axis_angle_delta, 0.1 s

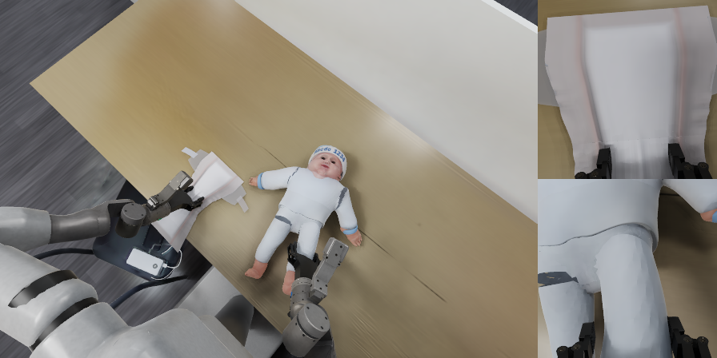R 329 -8 155, 51 30 -81, 23 -95 -20, 59. L 239 380 20, 64 -3 -77, -4 -100 1, 47. Camera 246 53 937, 21 18 -96, 67 -74 0

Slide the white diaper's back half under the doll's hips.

right position: 0.1 0.0 0.4; gripper: 1.9
left position: -0.5 -1.2 0.0; rotation: 0.19 -0.15 0.97 0.6; gripper: 3.1
